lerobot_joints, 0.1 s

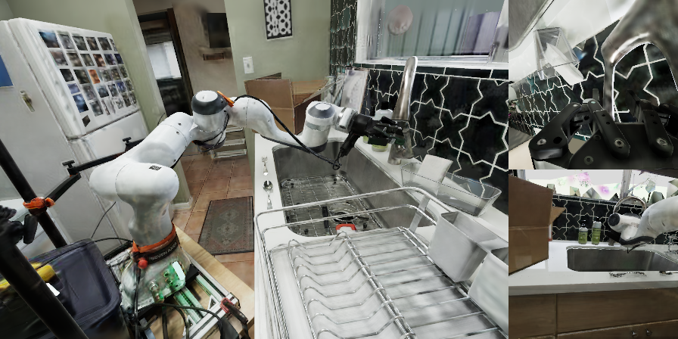R joints 26 71 -75 -83 -13 149 108, 724 -442 382, 12 -96 -25, 95 3 31, 43. Camera -122 -626 682, 60 67 -44, 70 -70 -13
{"j1.pos": 25.6, "j2.pos": 71.0, "j3.pos": -74.6, "j4.pos": -82.6, "j5.pos": -13.1, "j6.pos": 149.5, "j7.pos": 107.7, "grip.pos": 49}

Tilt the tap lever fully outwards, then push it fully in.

{"j1.pos": 26.4, "j2.pos": 68.9, "j3.pos": -74.6, "j4.pos": -85.5, "j5.pos": -13.1, "j6.pos": 152.2, "j7.pos": 106.8, "grip.pos": 51}
